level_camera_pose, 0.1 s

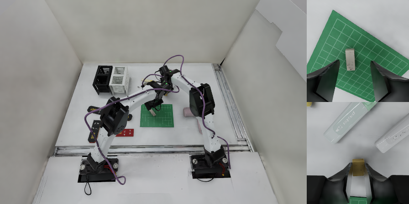R 93 828 596, -4 91 41, 100 0 9, 19. L -3 790 453, -23 90 36, 85 0 53, 54. Camera 852, 0 85 52, 100 0 0
R523707399496591541600500509019 L499697363477590536585500553054

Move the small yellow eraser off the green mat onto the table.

R524706399497591541600500509007 L499697362476591534584502554054
